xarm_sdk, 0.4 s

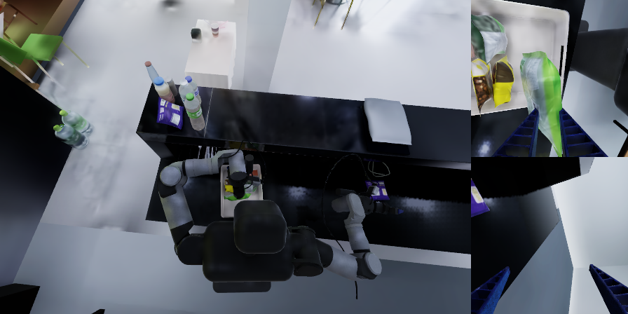R 157 -764 256, -1 -96 -27, -28 -26 93, 102. L 236 23 253, -30 -9 -95, -95 -9 31, 27. Camera 54 54 1281, 36 -2 -93, -1 -100 1
right.set_servo_cartesian([156.9, -764.2, 256.3, 106.4, -15.3, -5.1])
right.set_gripper_position(842)
left.set_servo_cartesian([235.9, 22.9, 253.1, 162.1, -3.5, -83.6])
left.set_gripper_position(225)

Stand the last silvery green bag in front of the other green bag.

right.set_servo_cartesian([156.8, -764.1, 256.3, 106.3, -15.2, -5.1])
right.set_gripper_position(850)
left.set_servo_cartesian([244.0, -32.7, 147.8, 159.8, -9.3, -90.0])
left.set_gripper_position(174)
